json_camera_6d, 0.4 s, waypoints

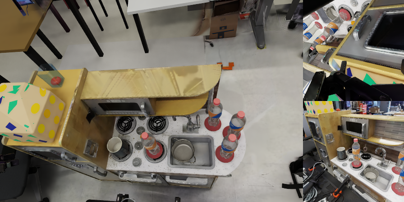R -517 222 786, 75 -6 66, -66 -5 75, 84. Camera 1141, -19 -49 -85
{"arm": {"position": [-0.517, 0.222, 0.786], "rotation": [0.013, 0.997, 0.076, -0.662, -0.049, 0.748], "gripper": 0.084}}

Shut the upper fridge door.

{"done": true}
